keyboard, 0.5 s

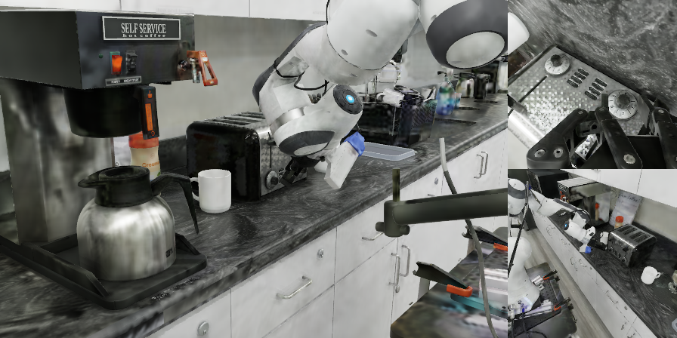R 85 332 1189, -27 64 72, -50 55 -67, 40. Camera 405, 0 26 97, 100 0 0

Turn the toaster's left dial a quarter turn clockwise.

> a20 f22 w23 x1
